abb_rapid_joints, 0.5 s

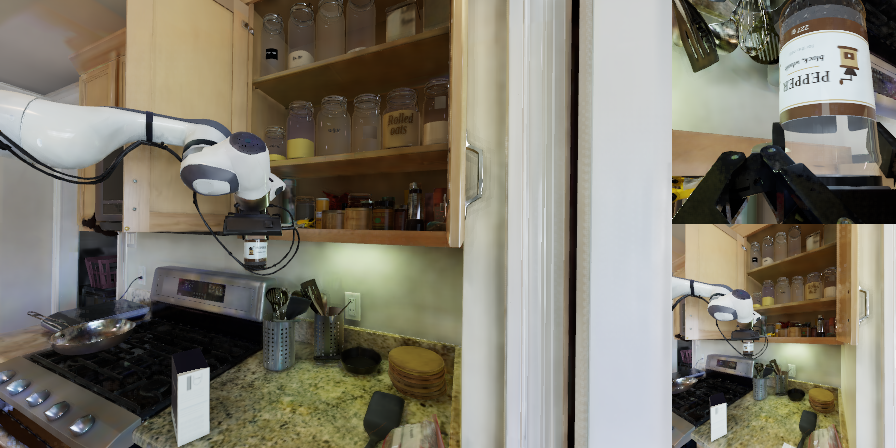R joints 87 44 -109 -118 97 107 -86, 663 96 492, 63 51 -59, -63 78 1, 63. Camera 44 -480 530, 90 44 0, 44 -90 1
MoveAbsJ [87.5,44.3,-108.9,-117.7,97.0,107.3,-86.1], vmax, fine, tool0;
g_MoveTo 63.4;

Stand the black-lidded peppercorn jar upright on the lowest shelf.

MoveAbsJ [83.7,43.0,-111.5,-101.9,90.6,108.0,-69.8], vmax, fine, tool0;
g_MoveTo 23.9;
